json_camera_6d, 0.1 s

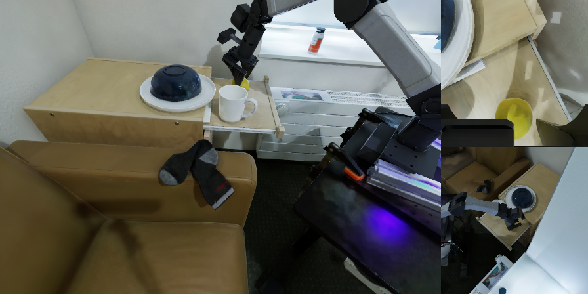R 89 -264 780, -35 52 78, 48 -61 63, 74. Camera 390, 6 -69 -72
{"arm": {"position": [0.089, -0.264, 0.780], "rotation": [-0.806, -0.591, 0.034, 0.477, -0.615, 0.628], "gripper": 0.074}}

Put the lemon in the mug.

{"arm": {"position": [0.086, -0.265, 0.780], "rotation": [-0.797, -0.603, 0.030, 0.484, -0.609, 0.628], "gripper": 0.074}}
